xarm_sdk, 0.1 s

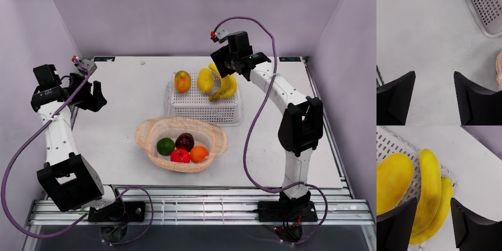R 517 -100 211, 75 28 -60, 50 -84 23, 49. L 341 369 239, 73 -34 -59, -42 -91 1, 59. Camera -204 30 933, 52 2 -85, 0 -100 -2
right.set_servo_cartesian([517.2, -99.8, 210.5, 159.3, -50.0, 46.8])
right.set_gripper_position(493)
left.set_servo_cartesian([340.5, 368.7, 239.4, 179.4, -53.8, -24.2])
left.set_gripper_position(598)

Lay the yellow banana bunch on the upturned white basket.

right.set_servo_cartesian([469.9, -112.5, 245.6, 158.8, -50.9, 47.6])
right.set_gripper_position(507)
left.set_servo_cartesian([340.3, 368.8, 239.1, 179.4, -53.8, -24.2])
left.set_gripper_position(597)
